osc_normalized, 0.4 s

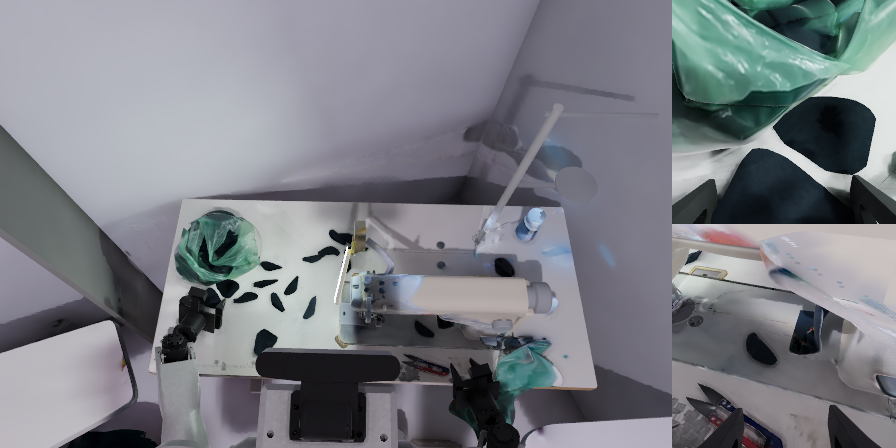R 277 -311 129, 85 23 -47, 26 -97 -1, 47. L 469 360 12, 82 -20 -54, -26 -96 -3, 75. Camera 26 -19 1409, 44 2 -90, 3 -100 -1

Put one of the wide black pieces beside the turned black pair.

[0.000, 0.000, 0.000, 0.000, 0.000, 0.000, -0.05, -0.176, -0.027, 0.105, 0.007, 0.003, -0.018, -0.56]
